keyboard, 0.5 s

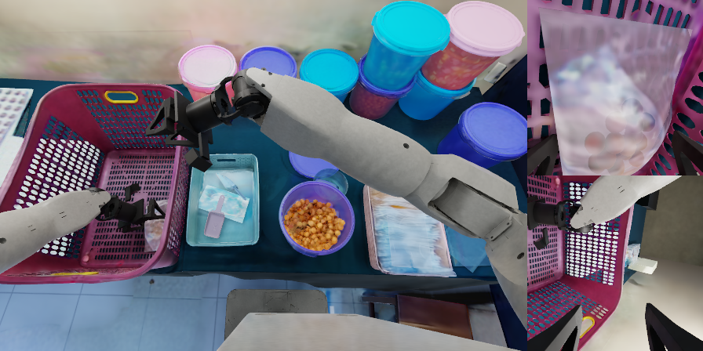R -211 448 293, -89 43 -14, -42 -90 -10, 49. L -381 871 227, 44 90 -2, 87 -42 25, 89. Base. Head 0 66. Camera 896, 0 91 41, 100 0 0

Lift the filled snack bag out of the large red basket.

L> d6 f1 w1 j2
